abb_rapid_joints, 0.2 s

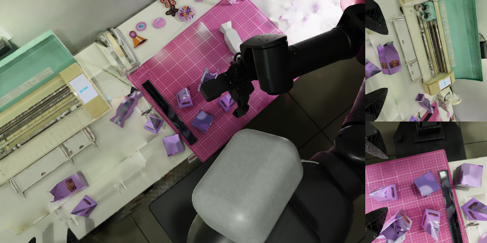R joints 117 -114 -108 -144 -37 82 41, 284 -205 158, -4 16 -99, 98 -16 -7, 87. L joints 32 8 60 -140 1 44 -76, 280 441 239, 77 -32 -56, -39 -92 -1, 92. Camera 167 67 1130, 16 -12 -98, -60 -80 0
T_ROB_R: MoveAbsJ [117.5,-114.4,-107.9,-143.7,-37.2,81.8,40.8], vmax, fine, tool0;
T_ROB_R: g_MoveTo 87.4;
T_ROB_L: MoveAbsJ [31.7,8.2,59.7,-139.9,1.5,44.4,-75.9], vmax, fine, tool0;
T_ROB_L: g_MoveTo 92.4;

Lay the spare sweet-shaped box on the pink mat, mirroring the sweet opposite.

T_ROB_R: MoveAbsJ [127.4,-104.3,-123.7,-138.6,-57.9,77.8,25.8], vmax, fine, tool0;
T_ROB_R: g_MoveTo 85.9;
